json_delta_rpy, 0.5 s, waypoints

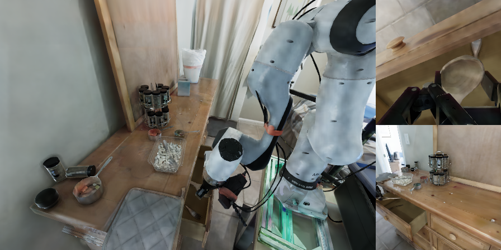R 331 191 210, 18 -18 -97, 24 96 -14, 55. Camera 238 599 817, 37 -75 -55, -88 -47 6

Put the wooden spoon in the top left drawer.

{"arm": {"position": {"x": 32.7, "y": 27.7, "z": -60.3}, "rotation": {"roll": 3.3, "pitch": -10.6, "yaw": 8.0}, "grip": 0.43}}
